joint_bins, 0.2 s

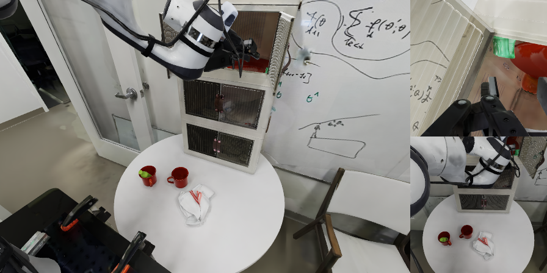R joints 38 44 -62 -102 -35 185 52, 808 -167 647, 72 -52 -46, 37 85 -39, 41. Camera 117 -355 821, 68 38 -62, 49 -87 0

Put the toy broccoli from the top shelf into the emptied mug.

111 153 139 175 132 81 130 118
